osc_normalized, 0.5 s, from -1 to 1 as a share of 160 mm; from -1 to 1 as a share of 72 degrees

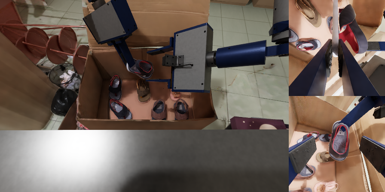R 398 -24 282, 35 73 -59, 88 -4 48, 79. L 431 51 265, -42 -39 -82, -40 -74 55, 8. Base. Head 0 63. Camera 119 0 628, 45 0 -89, 0 -100 0

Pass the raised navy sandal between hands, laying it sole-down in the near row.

[0.050, 0.017, -0.044, 0.000, -0.002, -0.019, -0.84, -0.002, -0.004, 0.001, 0.002, 0.001, -0.001, 1.00, 0.000, 0.000, 0.000, 0.000, 0.000]
